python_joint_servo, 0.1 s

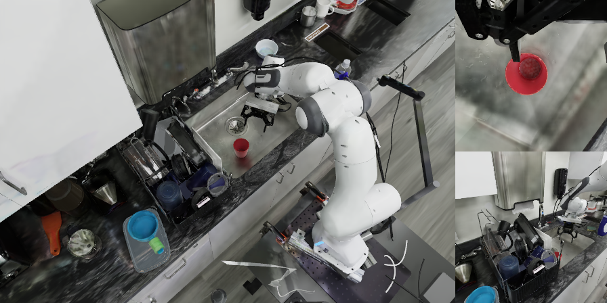R joints -20 40 -2 -101 24 116 24, 547 -127 50, -21 46 -86, -89 -46 -4, 88. Camera 46 510 1354, 34 -32 -89, -68 -73 0
arm.servo_j([-0.348, 0.691, -0.028, -1.758, 0.419, 2.017, 0.425])
arm.gripper.move(0.088)

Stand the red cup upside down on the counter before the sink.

arm.servo_j([-0.404, 0.918, -0.019, -1.467, 0.490, 1.869, 0.523])
